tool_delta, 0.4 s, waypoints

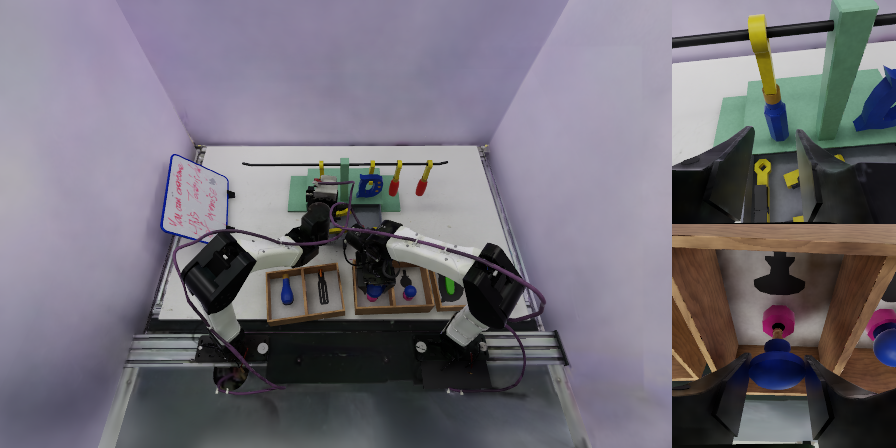R 100 881 315, 0 100 3, 100 0 5, 46. L -47 777 582, 6 7 100, 99 9 -7, 37. Camera 950, -1 86 52, 100 1 0

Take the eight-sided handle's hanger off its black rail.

R500500500500501500454 L515495519506506493500
